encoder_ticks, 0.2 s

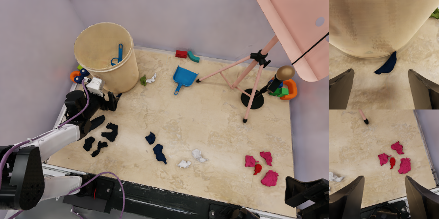R joints -24 43 77 -71 -7 -5, 165 -350 315, 79 -21 -58, -26 -97 0, 59. L joints 10 93 33 31 16 8, 402 330 58, 88 -14 -45, -14 -99 4, 80. Camera 150 5 751, 32 7 -94, 19 -98 0
1778,2536,2928,1244,1967,1996,59,2166,3101,2424,2396,2229,2139,80

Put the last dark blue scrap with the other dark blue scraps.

1778,2536,2928,1244,1967,1996,60,2138,3082,2412,2444,2144,2111,80
